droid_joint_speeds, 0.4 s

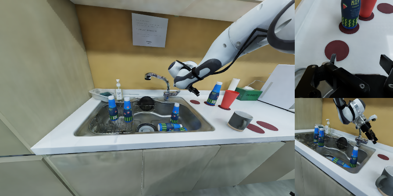R joints 4 40 1 -81 -55 111 -64, 735 -119 123, 9 -77 -64, -100 -9 -3, 88. Camera 122 382 379, 89 -13 -43, -12 -99 5

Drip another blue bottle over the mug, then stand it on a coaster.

[0.14, -0.04, 0.06, -0.15, -0.09, 0.06, 0.17, 0.00]
